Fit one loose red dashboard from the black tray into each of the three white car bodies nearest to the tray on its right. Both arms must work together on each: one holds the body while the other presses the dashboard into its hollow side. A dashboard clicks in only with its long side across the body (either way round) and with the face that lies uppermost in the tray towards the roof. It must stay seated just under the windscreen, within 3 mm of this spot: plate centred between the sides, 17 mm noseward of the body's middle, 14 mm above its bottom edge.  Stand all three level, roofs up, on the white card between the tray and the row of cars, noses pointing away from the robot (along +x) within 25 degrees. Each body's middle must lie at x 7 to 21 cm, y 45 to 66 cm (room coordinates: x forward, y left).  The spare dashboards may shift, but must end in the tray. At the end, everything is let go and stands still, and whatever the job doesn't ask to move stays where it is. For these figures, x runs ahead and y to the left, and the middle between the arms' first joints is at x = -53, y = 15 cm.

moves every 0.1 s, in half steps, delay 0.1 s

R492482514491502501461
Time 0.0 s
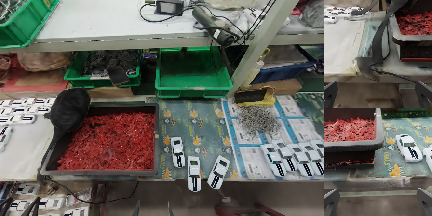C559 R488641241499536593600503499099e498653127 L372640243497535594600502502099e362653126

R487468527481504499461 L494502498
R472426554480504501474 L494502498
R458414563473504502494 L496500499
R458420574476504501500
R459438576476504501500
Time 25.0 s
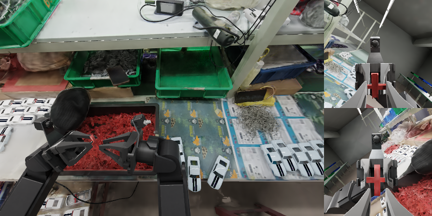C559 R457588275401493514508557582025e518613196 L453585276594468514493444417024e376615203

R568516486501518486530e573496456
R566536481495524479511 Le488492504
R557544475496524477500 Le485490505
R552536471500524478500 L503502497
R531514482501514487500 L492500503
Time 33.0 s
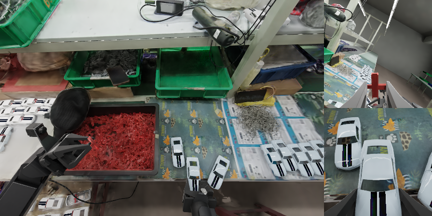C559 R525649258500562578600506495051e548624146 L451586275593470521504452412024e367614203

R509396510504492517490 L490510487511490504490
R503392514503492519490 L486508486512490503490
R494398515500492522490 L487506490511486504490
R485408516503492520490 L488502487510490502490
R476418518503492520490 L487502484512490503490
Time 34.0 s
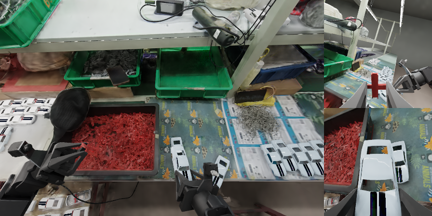C559 R511620263463562569590543510051e547619159 L446588272590472534526471408024e361620197

R440448526497490525490 L487506489511488504490
R441452524496490526490 L485504488511488504490
R439454523496490526490 L486504486512490503490
R437456523495488524490 L485504488512488503490
R437454523495488524490e479484548 L487504490511488504490
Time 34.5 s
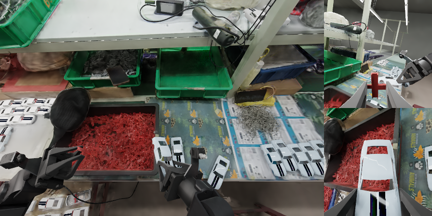C559 R496610268445555563578562514051e539620171 L444590271587472540536482409024e358624193

R439452523496490526490e482480545 L485504488509490504490
R444456523496490522490 L488502491510490502490
R439458523495490524490 L492502493510490502490
R435456522494488526490 L495504491507490503490
R436454520494488526490 L498500495507492503490
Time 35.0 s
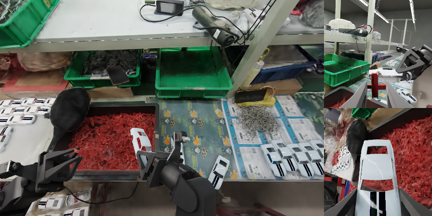C559 R481601273429545554561577516051e532618181 L442591270584471546545490411024e357626190

R442452522494490526490e473480541 L500498496508494501490
R442452522496490526490e474478539 L502498501508492501490
R444458521496490522490 L508496501506494502490
R441460520493490523490 L513494499
R445458519496490522490 L514494501503498499490
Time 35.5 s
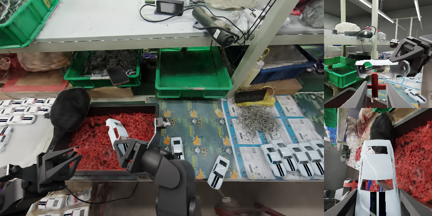C559 R465593277416532544543589516051e523616190 L441591271582470549550496414024e357627189

R466462515498492516490 L513496501
R474478505497496512490 L519496501
R477484498499498508490 L521494502
R473484492501496509490e497498503 L518492503
R478484491501498509490e499496502 L516492504
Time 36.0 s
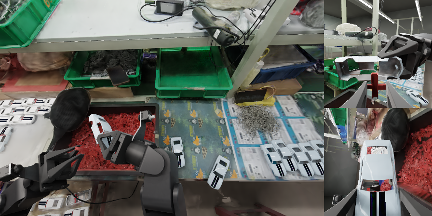C559 R456589279411524539532594515051e516615195 L442590272581470550551496414024e358627190

R486492492 L514494503
R486486492501496503490 L514494503
R482486491503496503490 L514494501
R480486492502496505490 L514494503502500501490
R480486490500496504490 L514494501
